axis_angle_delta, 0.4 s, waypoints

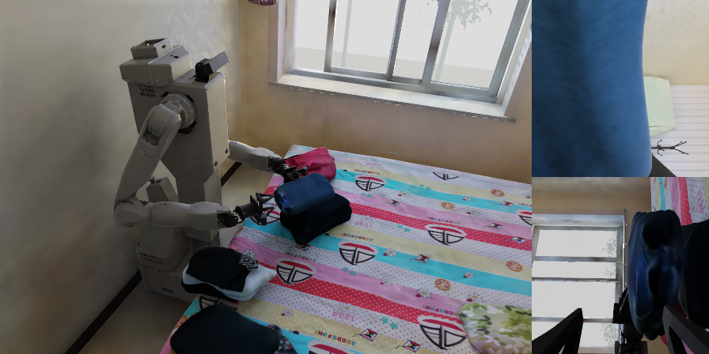R 438 -129 282, 67 75 1, 2 0 -100, 63. L 503 82 250, 75 -67 -1, 0 -1 100, 22. Camera 889 -1452 1375, -28 78 -56, 94 34 0

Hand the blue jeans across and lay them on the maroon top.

right position: -1.2 -1.0 0.0; rotation: -0.61 0.79 0.07 1.4; gripper: 6.2
left position: 0.0 -0.1 0.2; rotation: -0.67 -0.60 -0.44 1.2; gripper: 0.0
